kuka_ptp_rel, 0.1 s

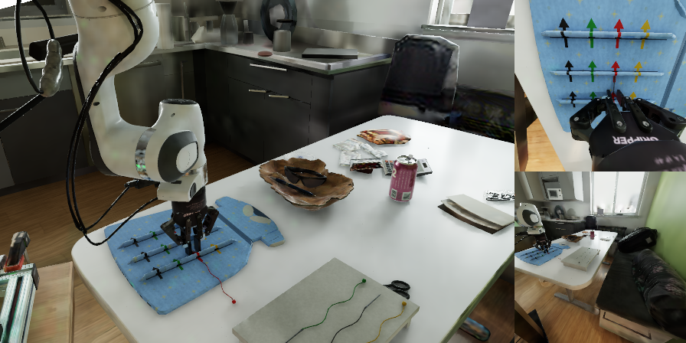R joints 9 26 16 -141 -27 166 124, 401 230 20, 0 0 -100, 97 26 0, 20. Camera 277 -510 572, 32 84 -44, 93 -36 0

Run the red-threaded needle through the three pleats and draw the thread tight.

PTP_REL {A1 -0.17, A2 -0.28, A3 0.23, A4 0.00, A5 0.21, A6 -0.27, A7 -0.13}
GRIP(0.2)
